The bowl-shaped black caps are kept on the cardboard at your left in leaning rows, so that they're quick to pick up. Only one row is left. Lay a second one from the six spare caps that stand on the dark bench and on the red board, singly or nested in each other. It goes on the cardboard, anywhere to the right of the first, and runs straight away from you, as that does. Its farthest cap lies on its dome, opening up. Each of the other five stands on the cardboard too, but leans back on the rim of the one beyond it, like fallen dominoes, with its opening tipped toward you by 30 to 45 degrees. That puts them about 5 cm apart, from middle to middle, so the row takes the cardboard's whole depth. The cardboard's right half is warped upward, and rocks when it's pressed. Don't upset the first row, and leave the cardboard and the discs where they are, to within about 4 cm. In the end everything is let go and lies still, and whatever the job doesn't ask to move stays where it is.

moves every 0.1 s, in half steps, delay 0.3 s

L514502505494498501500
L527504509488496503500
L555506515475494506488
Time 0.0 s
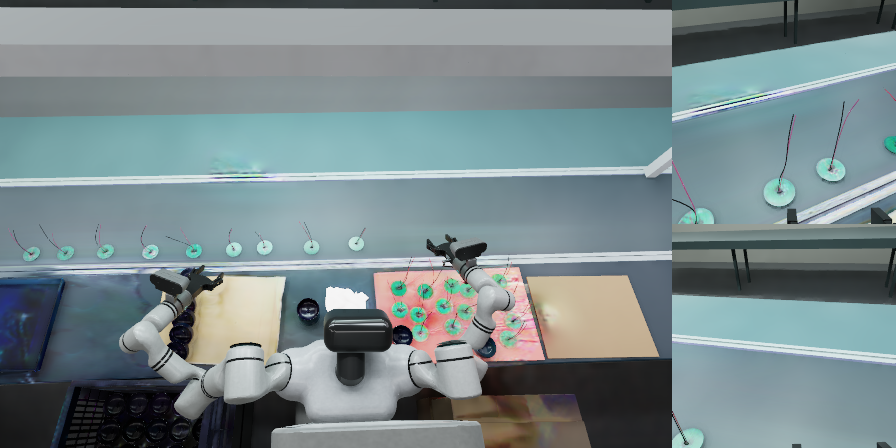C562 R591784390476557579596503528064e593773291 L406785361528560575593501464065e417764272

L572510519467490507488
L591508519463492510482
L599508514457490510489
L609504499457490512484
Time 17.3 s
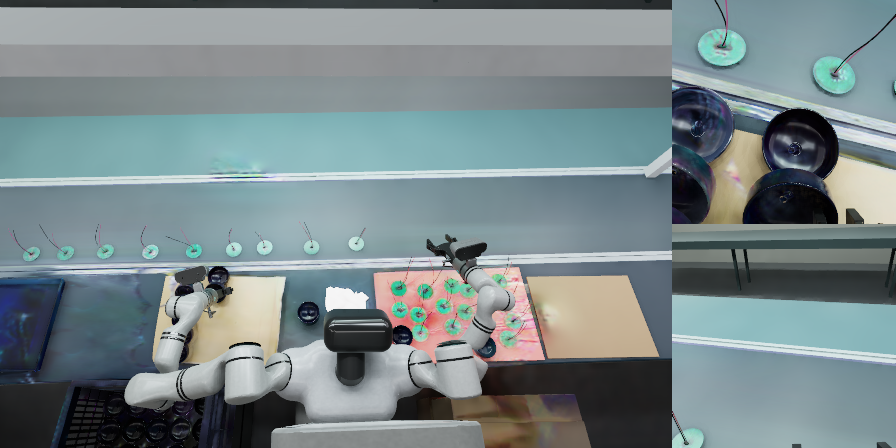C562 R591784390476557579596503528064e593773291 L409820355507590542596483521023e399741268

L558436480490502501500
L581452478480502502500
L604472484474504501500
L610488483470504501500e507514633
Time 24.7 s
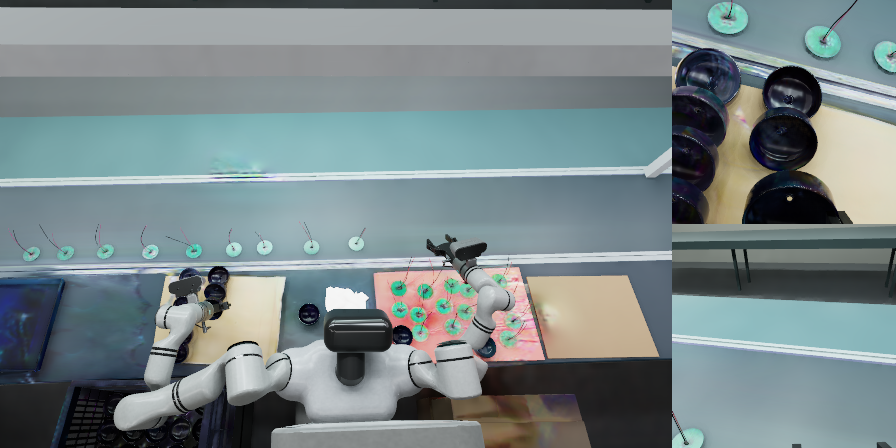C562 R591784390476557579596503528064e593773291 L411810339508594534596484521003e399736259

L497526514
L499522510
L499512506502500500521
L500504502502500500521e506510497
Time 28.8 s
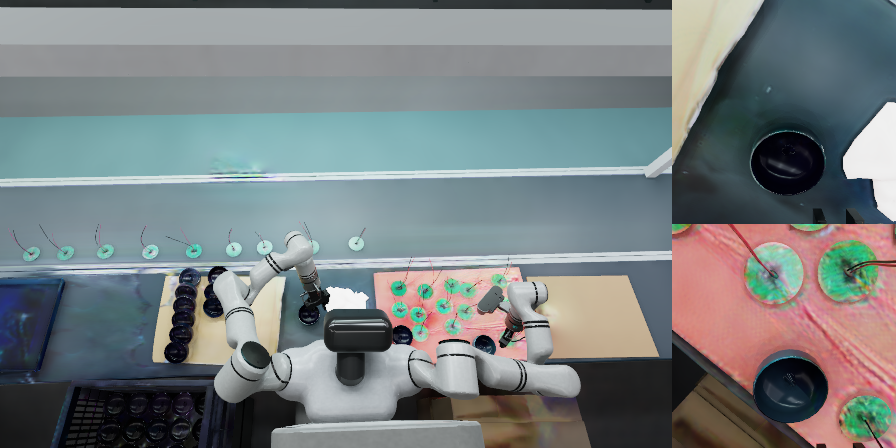C562 R643813311516596479569505572025e629738277 L493814338518594470586500551023e438748330

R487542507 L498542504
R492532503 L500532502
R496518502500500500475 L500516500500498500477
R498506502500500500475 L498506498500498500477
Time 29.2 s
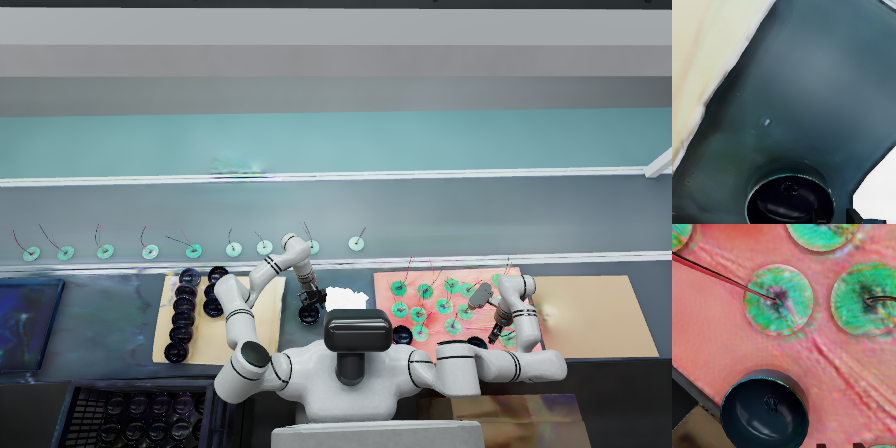C562 R639823315512596475568510572025e627742283 L491823340519593470586499551023e438750329

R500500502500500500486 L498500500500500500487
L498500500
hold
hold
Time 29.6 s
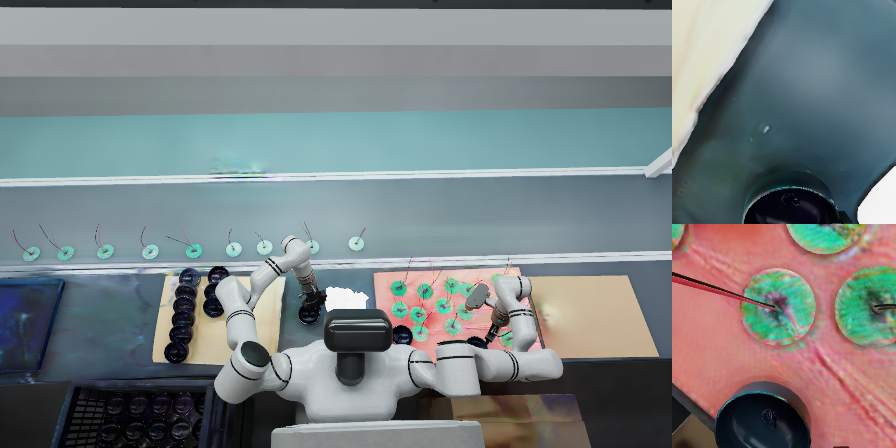C562 R638826315512596475568511572000e627744284 L491826340519593470586499552003e438751328

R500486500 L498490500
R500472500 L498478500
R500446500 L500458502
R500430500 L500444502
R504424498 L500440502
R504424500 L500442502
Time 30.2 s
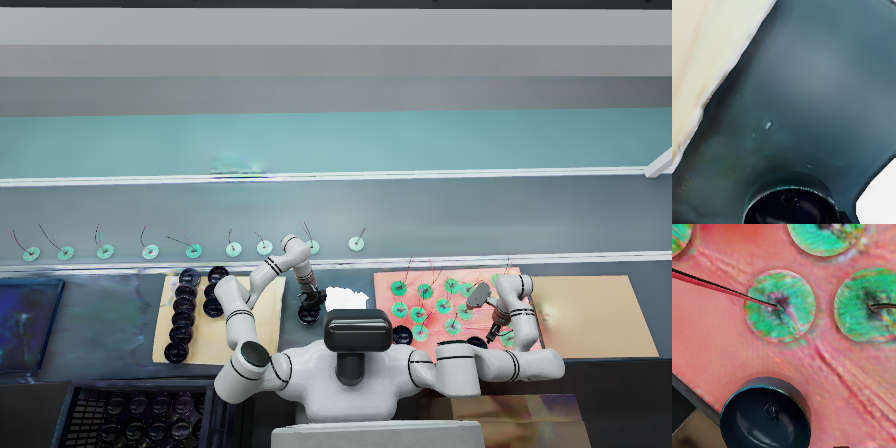C562 R638822315511596475568511572000e627742284 L491823340519593470586499552003e438750328

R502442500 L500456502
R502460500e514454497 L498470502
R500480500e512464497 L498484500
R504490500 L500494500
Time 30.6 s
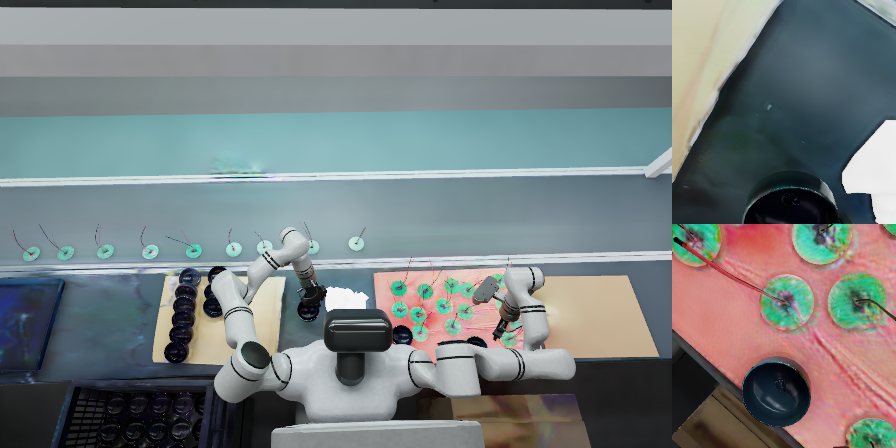C562 R638808315511596475568511572000e630736285 L491812340519593470586499552003e437746331

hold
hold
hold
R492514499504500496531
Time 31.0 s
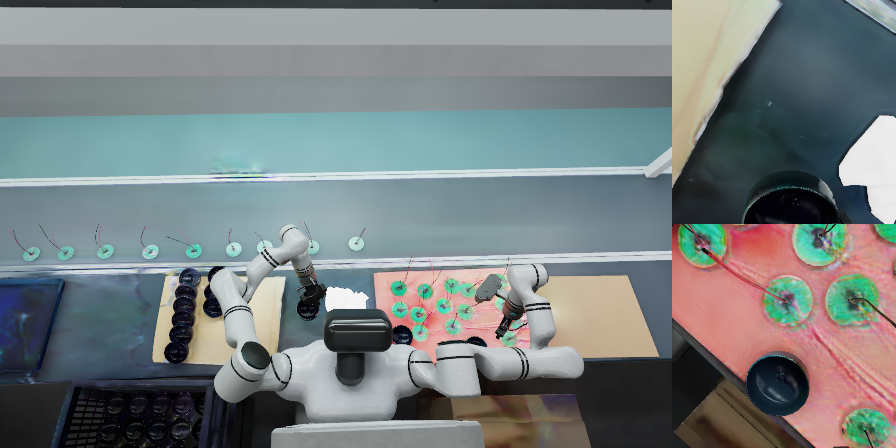C562 R638804315512596475568511572000e632731284 L491809340519593470586499551003e437744332

R484526498507500495531
R471550493509498493525
R462568494511500489507
R465572492509500491500e485540472
R476568498509498495500e484534480
R490552501
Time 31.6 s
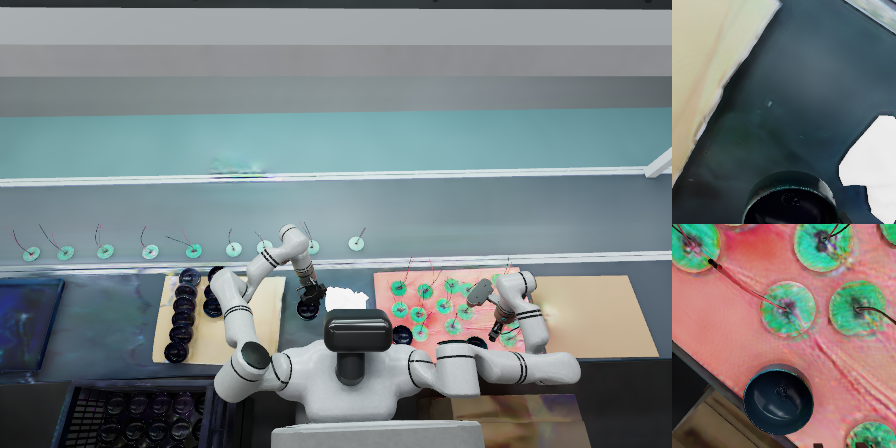C562 R635811315517596480569503572030e630735281 L491809340519593470586499551003e437744332

R496540500
R500520500500500500470
R500506500500500500470
R500502500500500500481
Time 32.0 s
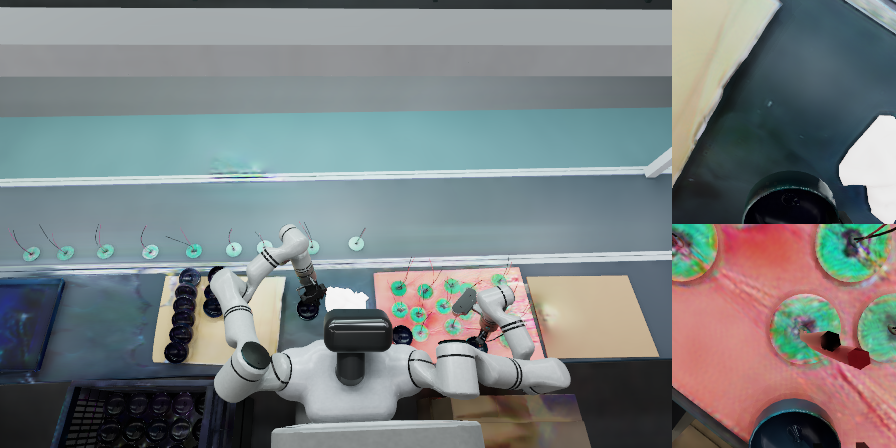C562 R631824314521597485568497573031e628742277 L491809340519593470586499551003e437744332

hold
hold
hold
R502486500
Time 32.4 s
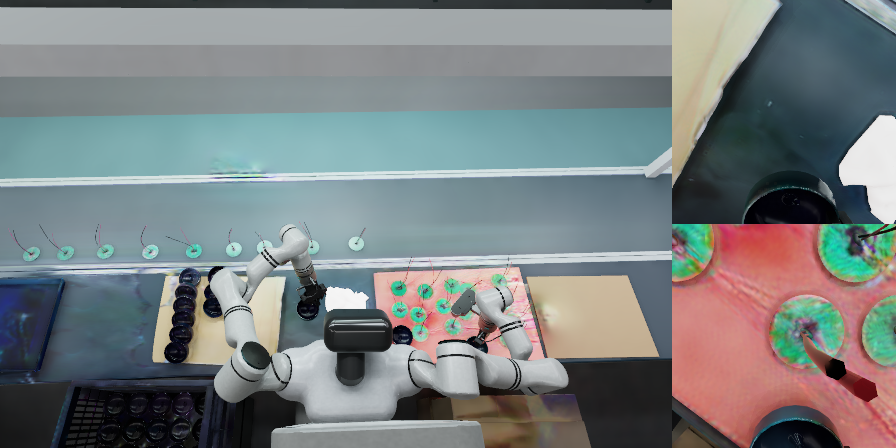C562 R630825314520597484568497573001e627742277 L491809340519593470586499551003e437744332

R500472500
R502448500
R500434500
R502428502
R502428500
R502446500
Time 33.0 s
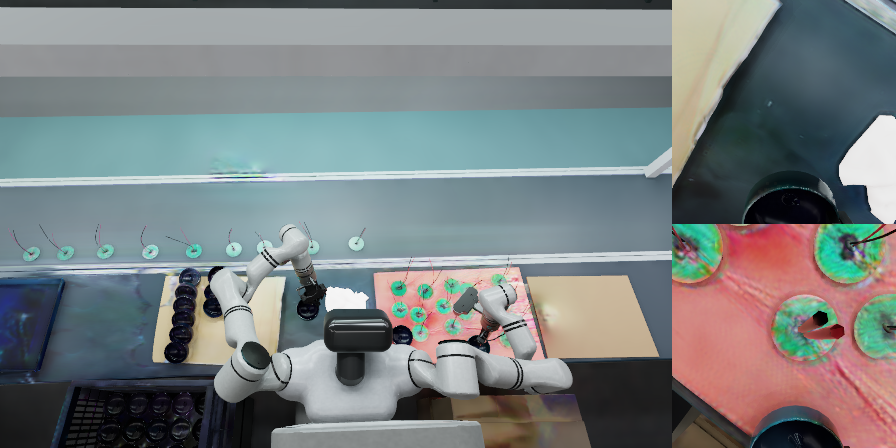C562 R630818314520597484568498573001e629739277 L491809340519593470586499551003e437744332

R502462500
R500480500e508472503
R502492500e506478501
hold
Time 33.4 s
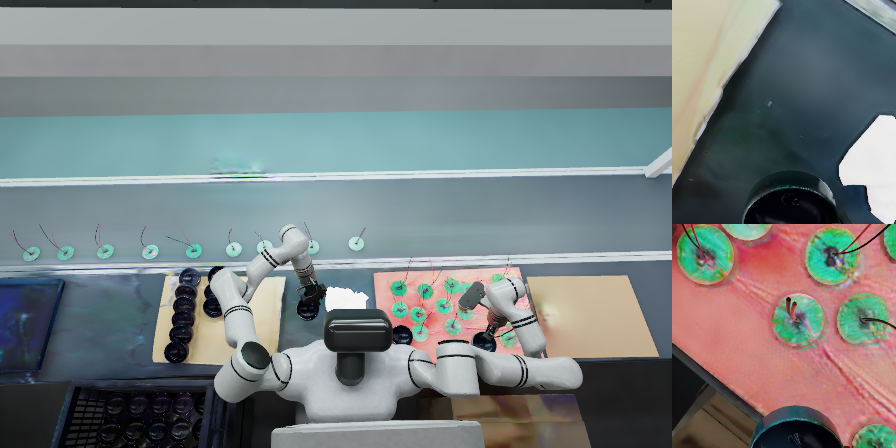C562 R630806314520597484568497573001e631733279 L491809340519593470586499551003e437744332

hold
hold
hold
R498484500 L488498499502500500498
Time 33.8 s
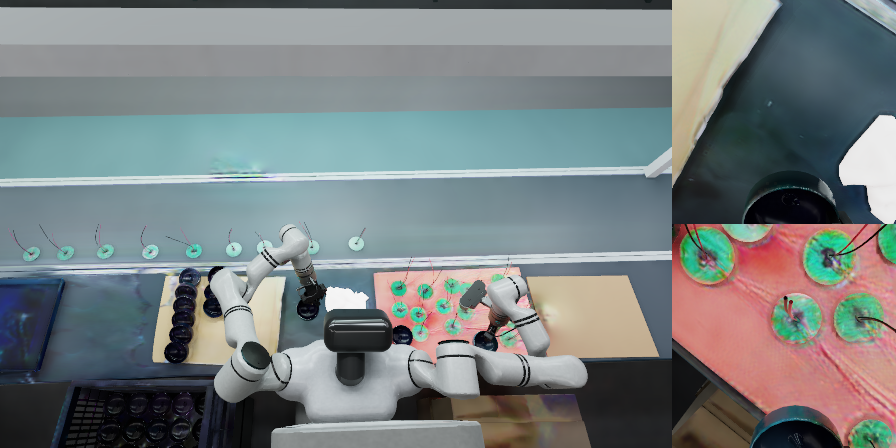C562 R631804314521597485568497573001e632730279 L491809340519593470586499551003e436744331

R498468500 L478494498504500500498
R481444508 L458492496508498501498
R462430514e510438539 L446492495512498501498
R431440529e505440571 L426492493516498502498
R410452537500496498500 L414490494518498502497
R392468540500492500500 L402494492520498502497
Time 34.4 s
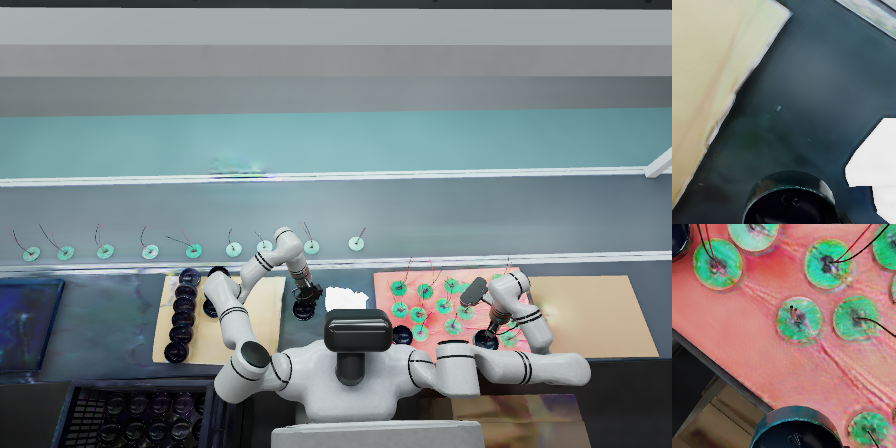C562 R627796315520597484569498572001e633727283 L486807339519595474586496551003e431745329

R386476537500490502500 L400498492520498502497
R380486530500490502500e452478618 L400500492520496502497e416484413
R379492526502492502500e439472615 L400502492520496502497e425484404
R377494520502492502500 L400502490520498502497
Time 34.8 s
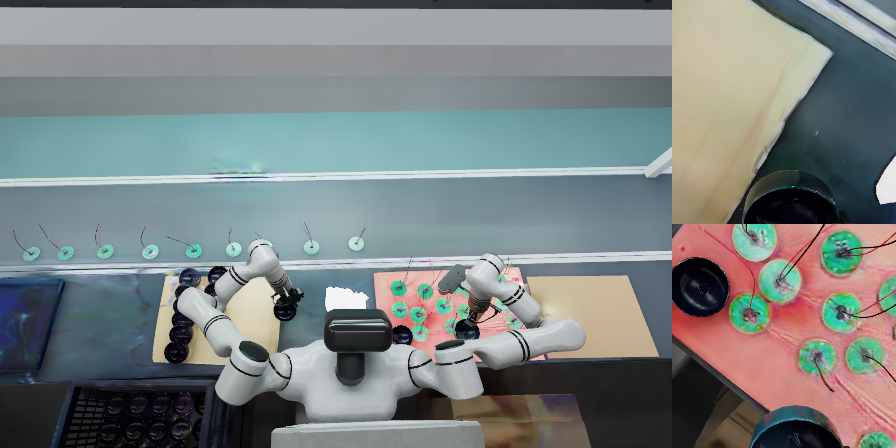C562 R609788321521596483570498572001e630720301 L470805338519597487586489549003e416744318

R374498512500492502500 L401504488520496502497
R375504502500490502500e400488593 L401504486520496502497
R376508498500490502500e394482580 L399504482520496502497
R378514496500494502500 L402504476520496502497
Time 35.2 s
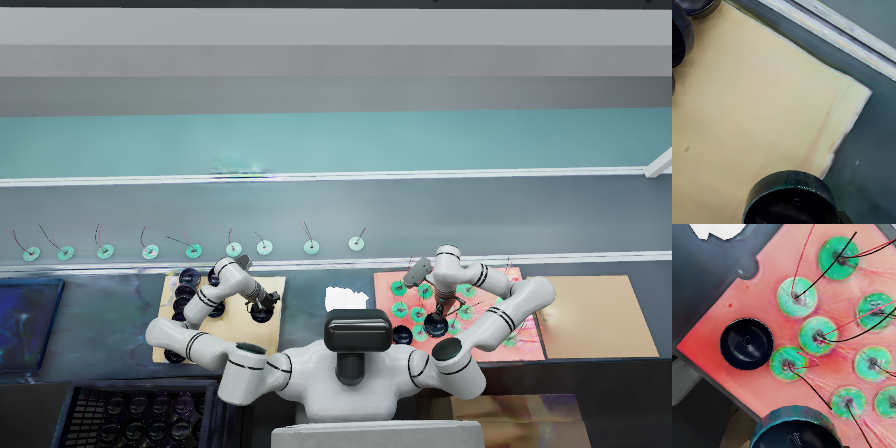C562 R585787324521596483568498573001e617718324 L451805337519598502587482547003e403742299

R376524492500494504500 L404504471520494500497
R383538488500494502500 L411504467520494500497
R385546487500494502500 L415504464520494500497
R389556487500494502500 L433504465516496500497
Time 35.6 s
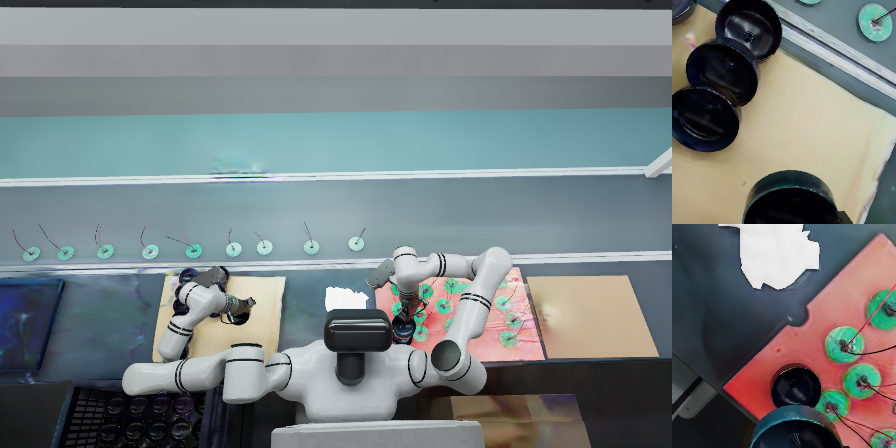C562 R561789324520597484566499575001e596718339 L432805335519596518587475543003e398739273

R393562487500494502500 L445504468512494499497e539508431
R409560489 L462502480510496499497e530512457
R421554488 L475504486506496499497
R446540493 L489502493
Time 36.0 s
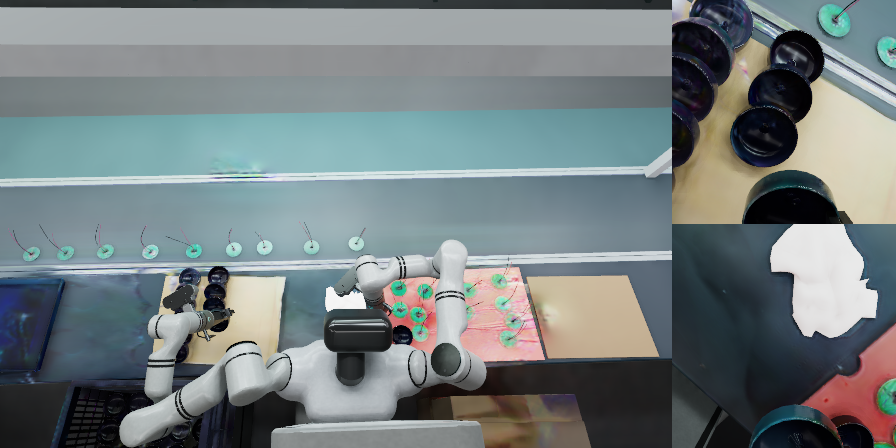C562 R538799322520597484565499576001e574724344 L417805329518593532587470539003e403738252

R462528494 L494500497
R482514498
R492504497
hold
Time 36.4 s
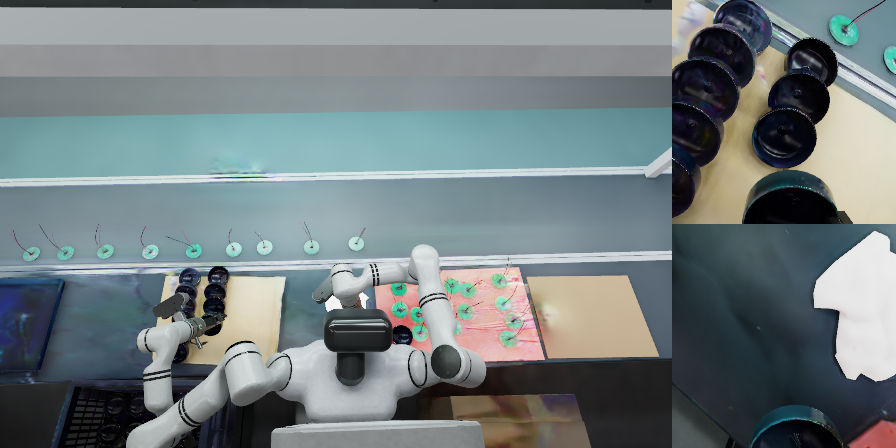C562 R525809321520597484564500577001e561729342 L412805326518592535586468540003e407739246

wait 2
R500514500 L495514506
R500530500 L491526513502500500497
R500550500 L490542521504498500497
R498562500 L487552527
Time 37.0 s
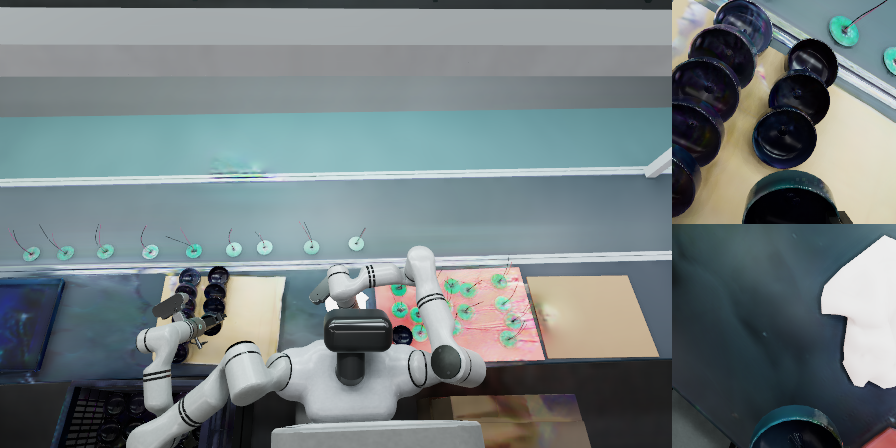C562 R523811320520597484563500577001e559730341 L412806326518592536586468540003e407740247

R498552498 L492548523504500500497
R498540496 L494536520
R498530498 L497526510
R498524498 L499520508
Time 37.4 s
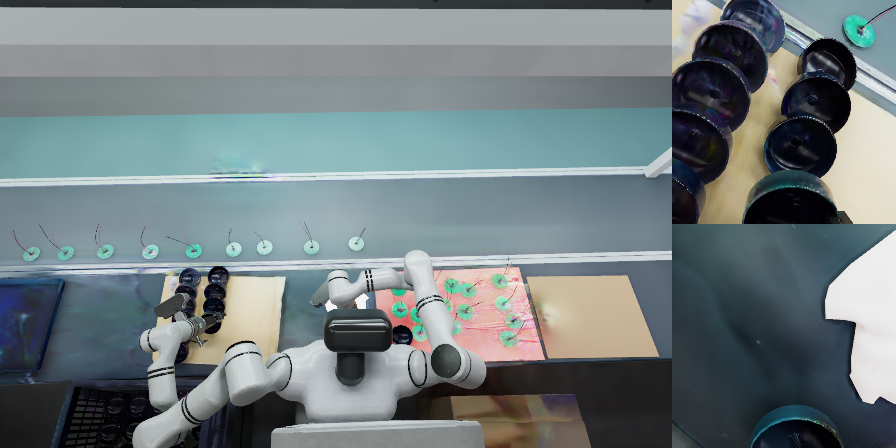C562 R523820321520597485563499577001e559735340 L409814330517591537586468540003e408744249

R498512498500498500524 L501512506500500500521
R500504498500498500524 L502506502500500500521
R500502500500500500519e500488504 L502502502500500500517
Re500488504
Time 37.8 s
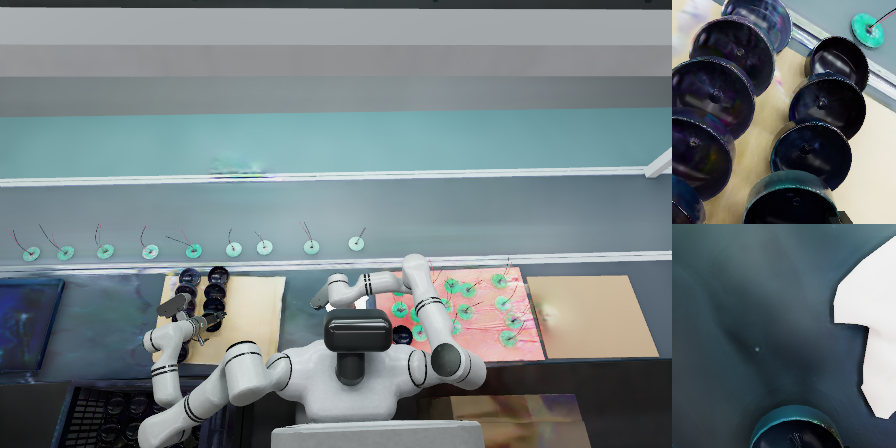C562 R523826320520597484563500577003e558738339 L408819332517591538586468539005e409747250

hold
hold
hold
hold
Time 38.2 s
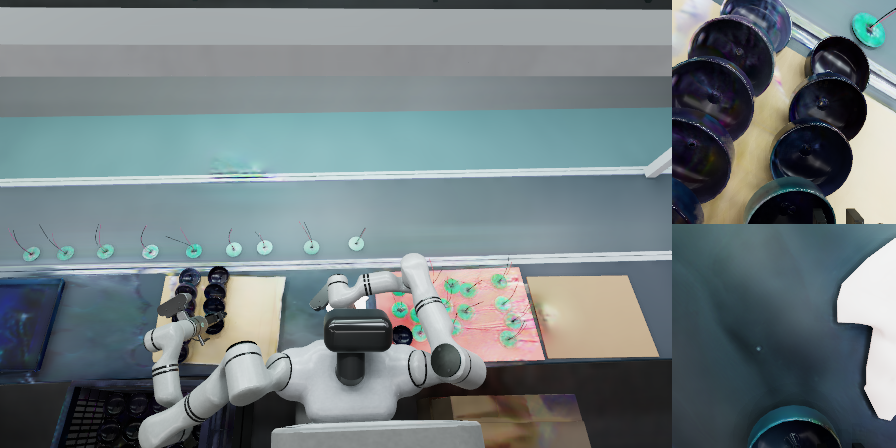C562 R523826320520597484563500578024e558737339 L408820332517591538586468539023e409747250

R500488500 L501486492
R500476500 L500470484
R502458500 L516446477
R508444501 L534430477
R520428504 L563446508490498499500
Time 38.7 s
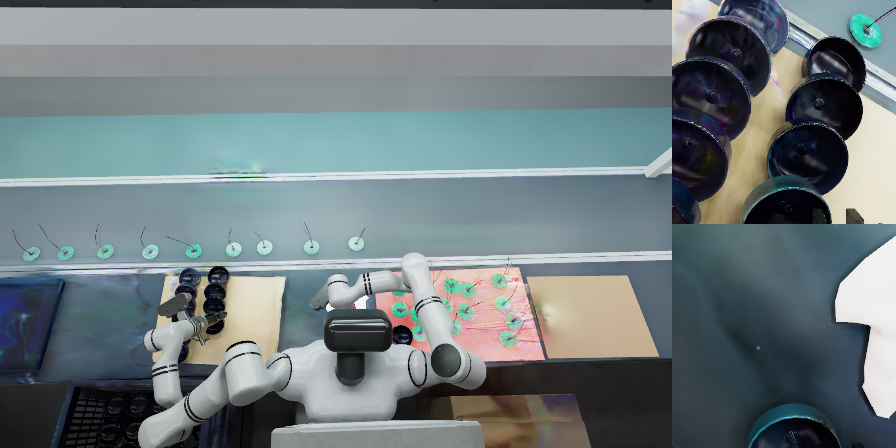C562 R523825320520597484563500578024e558736340 L409818332517591539586467539023e409746250

R529418507 L581470538480494498500
R545420514504500502500 L597486558478500500500
R556424522506500503500 L601496560478500500500
R569434531508500503500 L610500545478500500500e498530663
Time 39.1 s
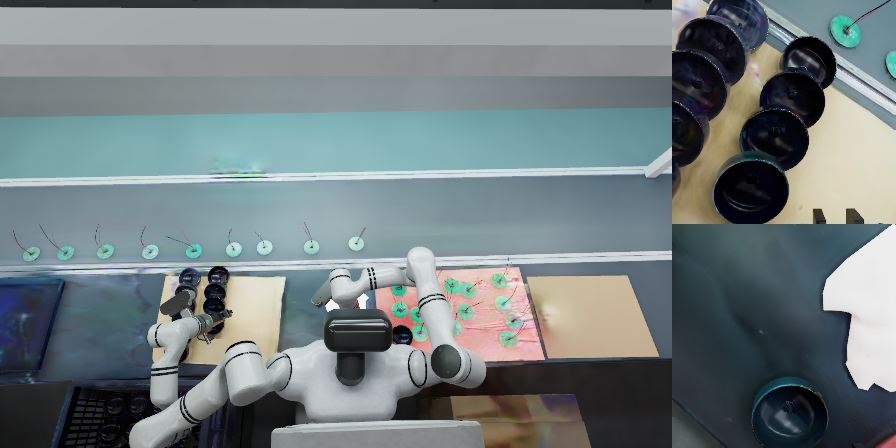C562 R525813320520597484563500578024e561730342 L418807331517592534583468545023e406742253

R575444535508500505500 L615500531480498500500e525534653
R581452538510502505500 L625502512482498496500
R583456538510502505500 L625500500482498496500
R587464539510502505500 L622502484482500496500
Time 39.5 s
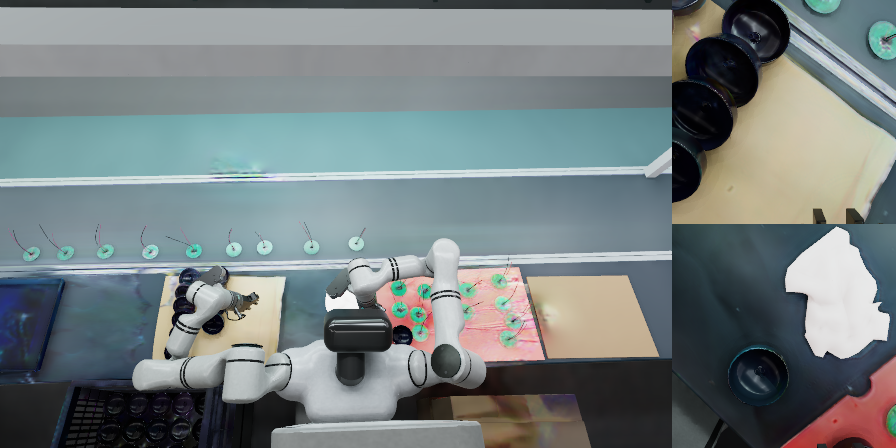C562 R537798324517598488562499578024e574721344 L439808340517597518580475555023e401746282

R591472539512504505500 L623502478484500496500
R593482537512504505500e610492446 L622502470484498496500
R593490537512502505500e607498434 L622500466484498496500
R597496538510504505500 L620502462484500496500
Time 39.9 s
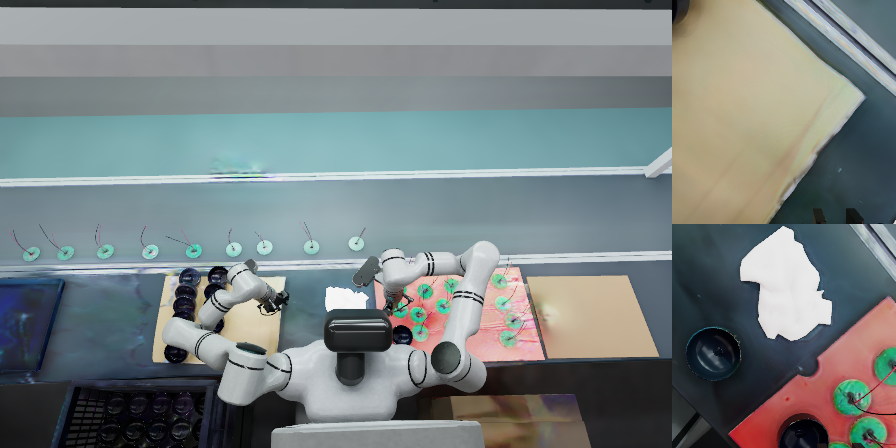C562 R553790332512599495562496579024e594715340 L464808338519598505577482561023e412751305

R595498535509504507500 L619502459484500496500e587504557
R597500534511506507500 L617502455484498496500e586498549
R598502530512506505500 L617502455484498496500
R596502526510504505500 L617502455482498496500
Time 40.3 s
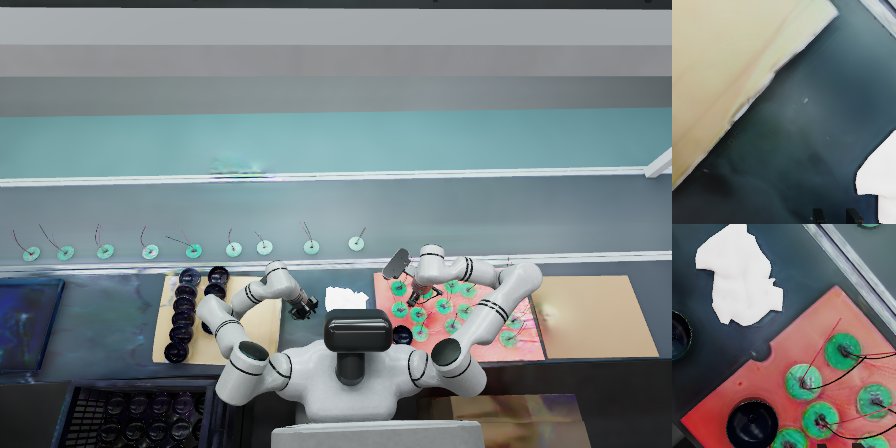C562 R570788340507600502561494579024e614714327 L488809331521598494574488566023e429756319

R594502525510504505500 L619502453482498496500
R580502520508506505500 L607500456486498497500e576488522
R567502513508506503500e520508440 L594500459488498497500e562480520
R545500508506504503500e512510459 L565500474490498497500
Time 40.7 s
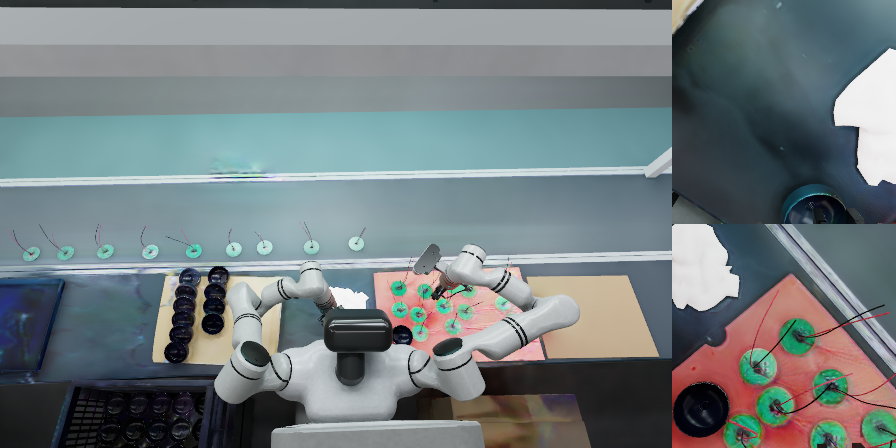C562 R589788346502599510561491578024e628712308 L511810323523596483571495570023e447756326

R532502503 L544500480492500497500
R514502503 L521500490
L508498497e499488510
Le495488512
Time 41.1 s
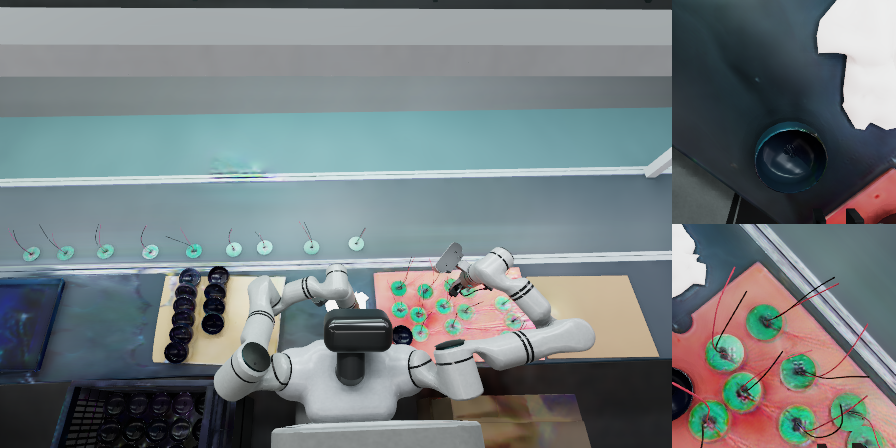C562 R601788349501599515563488577024e632712296 L527811316525594476569500572023e458754328

hold
hold
hold
hold
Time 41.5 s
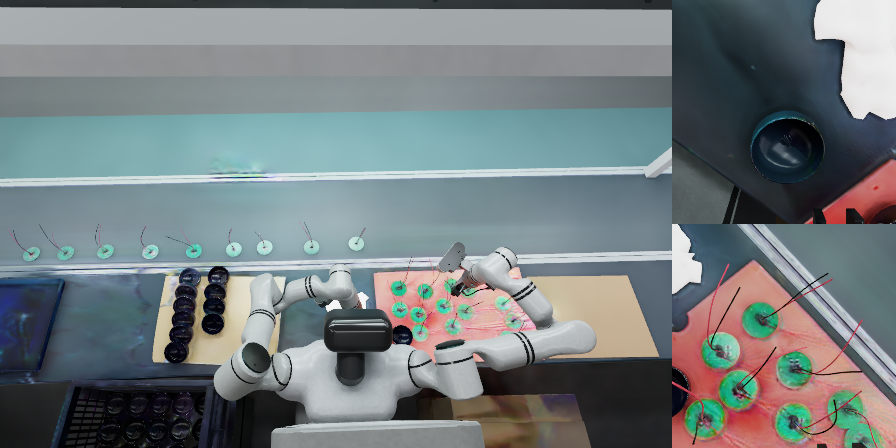C562 R602788349500599515564488576024e633712296 L529810315526593475570500572023e459753329

L493510505
L487520511498500502500
L478538520497500506500
L473548526495498506500e477490508
L480552518e475492506
L486552515
